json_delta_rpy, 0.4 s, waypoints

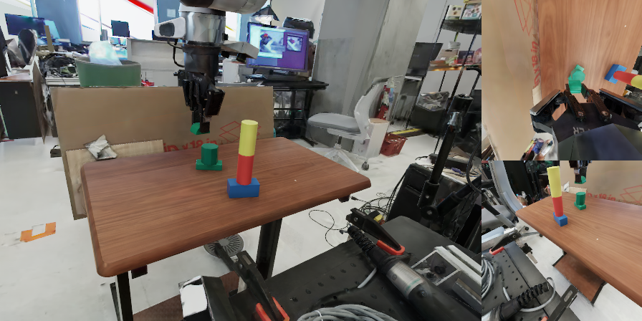R 649 91 103, 1 -2 -100, -99 -11 -1, 29. Camera 116 310 274, 78 -49 -40, -50 -86 9

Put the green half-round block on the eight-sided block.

{"arm": {"position": {"x": -18.1, "y": -18.4, "z": -24.3}, "rotation": {"roll": 1.1, "pitch": 0.7, "yaw": 0.9}, "grip": 0.00}}
